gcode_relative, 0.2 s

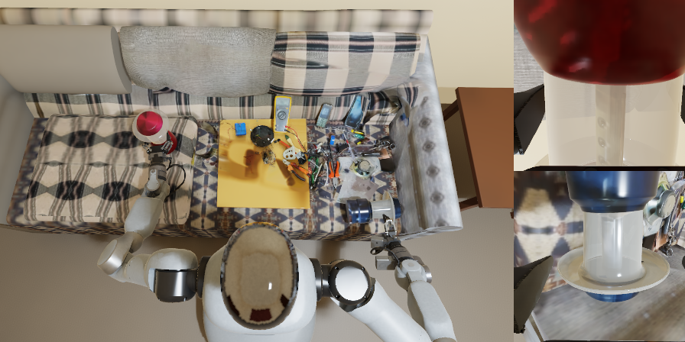R 218 -509 95, 69 -4 -72, 72 15 68, 98. L 616 491 107, 98 16 -11, -17 99 0, 90. Camera 16 -3 1389, 31 2 -95, 3 -100 -1

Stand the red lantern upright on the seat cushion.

T2 G91 G1 X0.4 Y-0.3 Z-3.5 A0.0 B0.0 C0.0 S49.6
